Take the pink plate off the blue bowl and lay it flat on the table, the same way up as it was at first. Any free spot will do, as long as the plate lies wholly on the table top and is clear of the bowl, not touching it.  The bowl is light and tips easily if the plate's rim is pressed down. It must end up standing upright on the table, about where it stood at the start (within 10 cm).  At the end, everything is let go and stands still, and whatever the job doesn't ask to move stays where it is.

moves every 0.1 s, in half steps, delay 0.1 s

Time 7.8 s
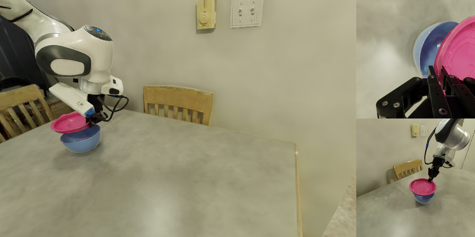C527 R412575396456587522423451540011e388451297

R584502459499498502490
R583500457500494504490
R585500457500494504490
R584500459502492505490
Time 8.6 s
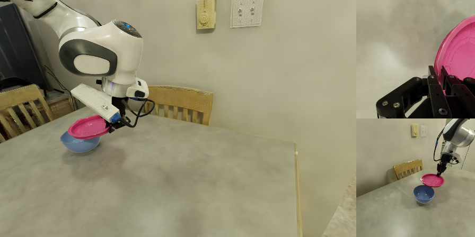C527 R436575382456587522424451542011e396453294

R579504468501492503490
R563504475503494503490
R564516473502494505490
R566528472502492505490
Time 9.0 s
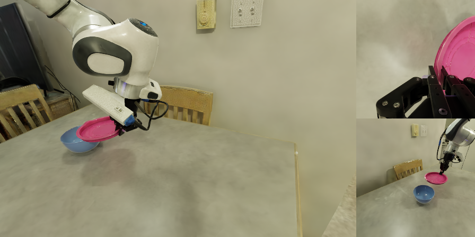C527 R446575377456587522424451542011e400455293

R574540468502492505490
R558534477503492503490
R547552484503492503490
R536568490503492503490
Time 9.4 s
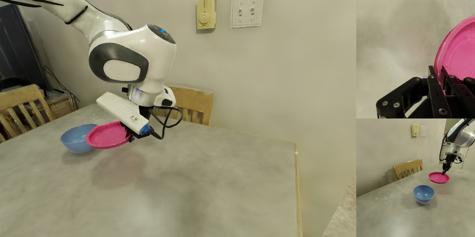C527 R455582372456587521424451542011e406460294

R533580493503492503490
R529570496503494503490
R525566503506494502490
R518558509506496502490
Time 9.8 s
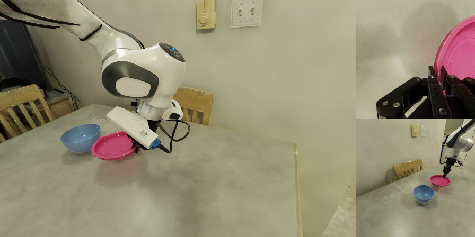C527 R458591369455587519424451542011e409465296

R514552514508496501490
R511548515508496501490
R511542517509498499490
R510530519510498502490
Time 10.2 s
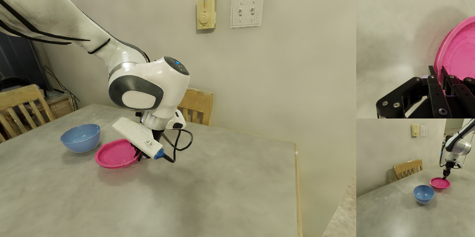C527 R459597368454587517423452542011e411469298

R508524518510498502490
R507522520510498502490
R506522519510500502490
R506524519510500502490
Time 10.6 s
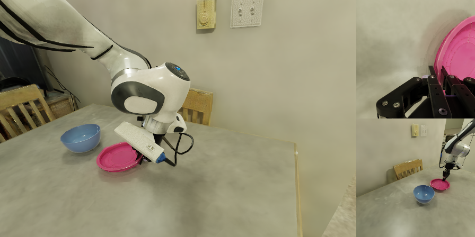C527 R459600368455588516423452542011e412471299

R506526519512500502490
R506522519512500502490
R506516517512500502490
R506512517512500502490
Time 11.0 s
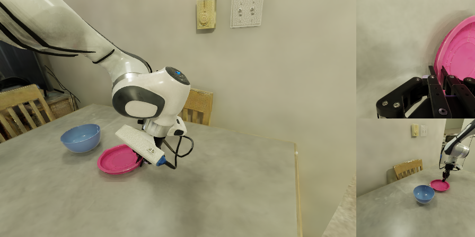C527 R459602368454588516423452542011e412472300

R506508519512500502490
R506506519512500502490
R506506519512500502490
R505506515508500501490
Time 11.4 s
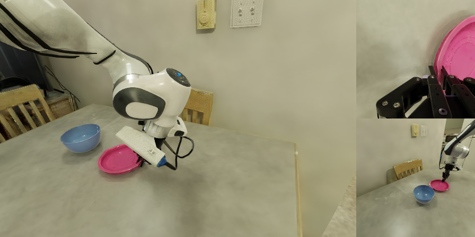C527 R459603369454587519423451541011e413473299

R503506508
R502504505
hold
hold
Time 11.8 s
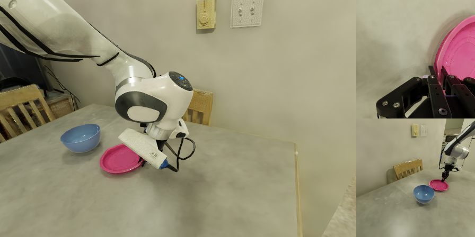C527 R460604371454586521423449540011e414474299

hold
hold
hold
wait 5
R499498497500500500514
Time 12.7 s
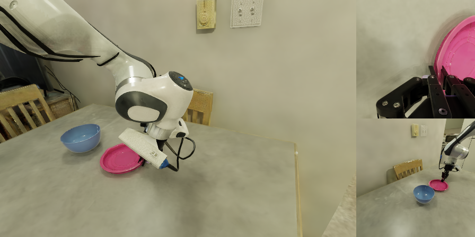C527 R460604371454586521423449540011e414474299

R499496497500500500506
R504488495500500500508
R507482492
R516468487500500500507
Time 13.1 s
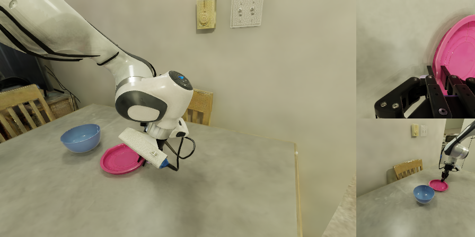C527 R460603371454586521423449540019e414474299

R523450485
R531424480500498500517
R533404474499498502514
R530394471497498503535
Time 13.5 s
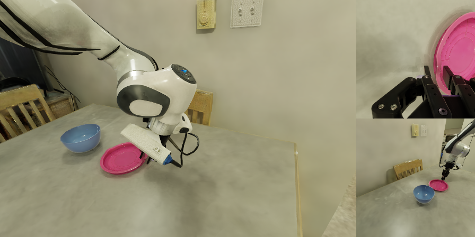C527 R465597370456587523423450540035e414471297

R527392469496496505526
R514410473494498504540
R507430477492498503540
R499458480492498503533
